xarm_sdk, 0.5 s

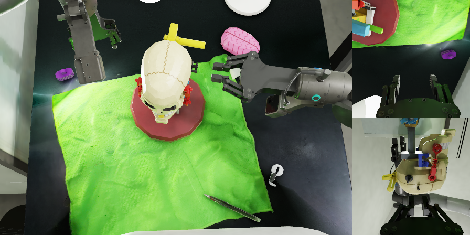R 400 -61 226, 18 98 -1, -98 18 -4, 14. L 499 166 151, 1 -3 -100, -14 99 -3, 54. Camera 105 19 891, 30 -1 -95, -3 -100 0
right.set_servo_cartesian([399.5, -61.1, 226.1, -103.0, 87.5, -23.3])
right.set_gripper_position(164)
left.set_servo_cartesian([498.6, 166.3, 151.0, -178.3, 0.2, -172.1])
left.set_gripper_position(634)

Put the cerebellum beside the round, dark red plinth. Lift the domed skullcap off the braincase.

right.set_servo_cartesian([399.5, -61.1, 226.2, -101.2, 87.5, -21.4])
right.set_gripper_position(151)
left.set_servo_cartesian([497.7, 184.1, 131.6, -178.9, 0.0, -169.7])
left.set_gripper_position(632)
